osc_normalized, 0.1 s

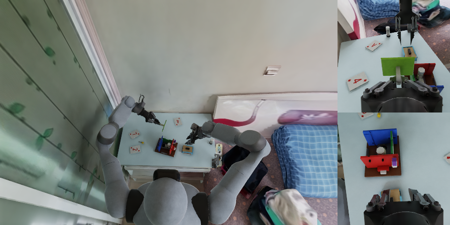R 508 -120 105, 11 45 -89, 96 -28 -2, 42. L 606 92 196, -19 -72 -67, -97 26 -1, 10. Camera -103 -24 1396, 56 3 -83, 3 -100 -2

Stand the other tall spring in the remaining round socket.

[0.019, -0.097, 0.000, -0.005, 0.000, -0.003, 0.05, 0.000, 0.000, 0.000, 0.000, 0.000, 0.000, 1.00]
